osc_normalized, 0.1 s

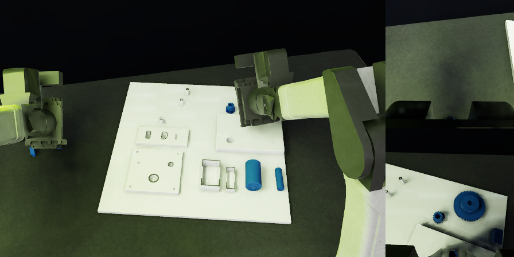R 464 -233 33, 73 3 -69, 4 -100 0, 34. L 477 202 31, 66 -11 -75, -16 -99 0, 11. Camera -131 12 717, 65 -12 -75, -19 -98 0

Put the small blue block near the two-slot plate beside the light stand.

[0.000, 0.000, 0.000, 0.000, 0.000, 0.000, 0.09, -0.004, 0.000, -0.004, 0.001, 0.004, 0.001, 1.00]
